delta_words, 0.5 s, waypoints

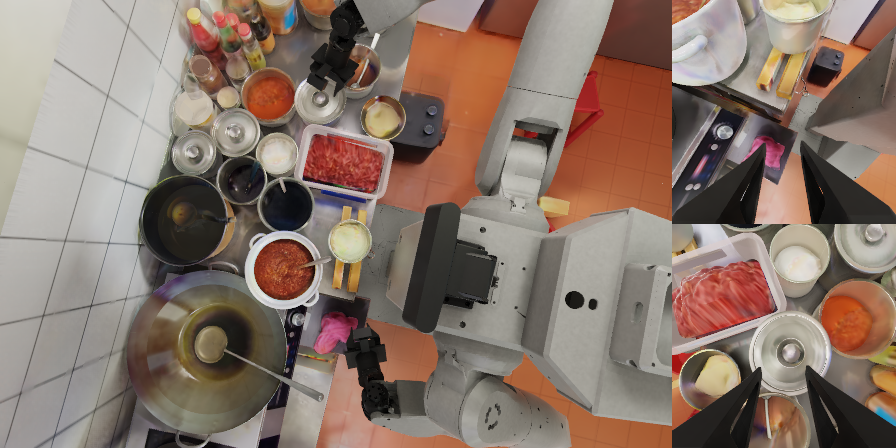R -29 1008 439, -26 90 -35, -84 -3 54, 51. L 59 1090 -202, -12 77 63, 98 0 19, 40. Camera 1422, -1 100 8, 100 1 0

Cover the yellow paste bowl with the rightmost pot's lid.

R left 7 down 2 away 3 tipnear 1 cw 1 tipright 1 open 1 L right 0 open 1
